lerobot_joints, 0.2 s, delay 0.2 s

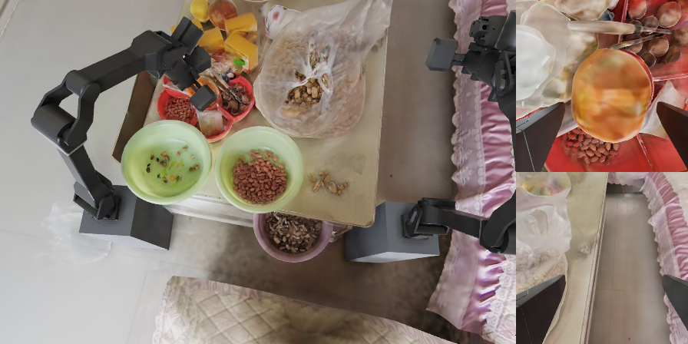R joints 0 70 74 -43 0 1, 358 -423 748, 79 -1 -62, -2 -100 -1, 86. L joints -32 106 80 -49 3 14, 337 201 544, 20 -19 -96, -72 -69 -1, 85. Camera -164 9 1386, 30 1 -95, 6 -100 1
{"right_j1.pos": -0.4, "right_j2.pos": 69.8, "right_j3.pos": 74.3, "right_j4.pos": -42.5, "right_j5.pos": 0.4, "right_j6.pos": 1.0, "right_grip.pos": 100, "left_j1.pos": -31.8, "left_j2.pos": 105.5, "left_j3.pos": 80.4, "left_j4.pos": -49.3, "left_j5.pos": 3.5, "left_j6.pos": 14.4, "left_grip.pos": 99}

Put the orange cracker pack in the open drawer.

{"right_j1.pos": -0.4, "right_j2.pos": 69.8, "right_j3.pos": 74.3, "right_j4.pos": -42.5, "right_j5.pos": 0.4, "right_j6.pos": 1.0, "right_grip.pos": 100, "left_j1.pos": -32.0, "left_j2.pos": 106.2, "left_j3.pos": 79.8, "left_j4.pos": -48.0, "left_j5.pos": 3.3, "left_j6.pos": 13.9, "left_grip.pos": 99}
